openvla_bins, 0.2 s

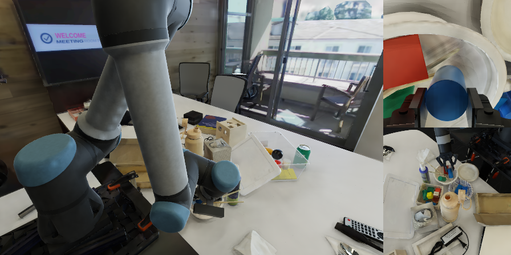R 30 273 719, -21 53 83, -97 -22 -10, 28. Camera 645, -2 -90 -44

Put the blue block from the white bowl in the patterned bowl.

129 111 117 128 128 128 53
